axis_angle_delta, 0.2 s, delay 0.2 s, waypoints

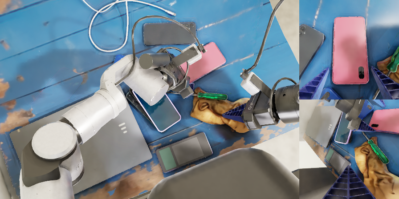R 198 -213 115, 26 69 -68, 49 -70 -52, 0. L 373 -175 22, 9 -57 -82, -99 -16 0, 94. Camera 180 19 997, 15 -6 -99, -38 -93 0

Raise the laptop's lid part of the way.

right position: 0.1 -0.1 0.0; rotation: -0.96 -0.28 0.06 0.1
left position: -1.1 2.6 5.0; rotation: -0.73 -0.23 0.65 4.7; gripper: 6.2
